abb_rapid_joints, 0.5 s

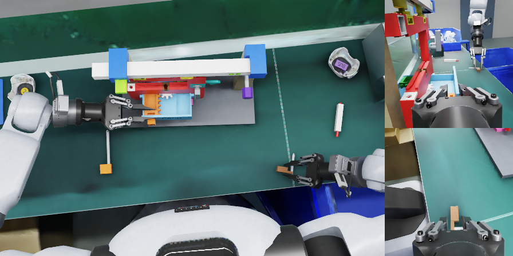R joints -105 -18 2 115 37 20 -12, 184 -275 13, 15 60 -79, 97 -26 -1, 27. L joints 48 -38 2 -90 -36 -9 70, 361 78 137, -8 -96 -26, -100 8 0, 21. Camera 120 -3 1273, 17 -2 -99, -11 -99 0
T_ROB_R: MoveAbsJ [-105.2,-18.1,2.1,114.8,37.1,19.5,-11.9], vmax, fine, tool0;
T_ROB_R: g_MoveTo 27.3;
T_ROB_L: MoveAbsJ [47.8,-38.3,1.7,-89.8,-36.3,-8.7,70.1], vmax, fine, tool0;
T_ROB_L: g_MoveTo 21.4;

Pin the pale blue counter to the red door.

T_ROB_R: MoveAbsJ [-105.2,-18.2,2.2,114.8,37.8,19.3,-12.2], vmax, fine, tool0;
T_ROB_R: g_MoveTo 0.0;
T_ROB_L: MoveAbsJ [47.1,-35.6,2.2,-88.7,-39.1,-10.4,71.7], vmax, fine, tool0;
T_ROB_L: g_MoveTo 22.0;
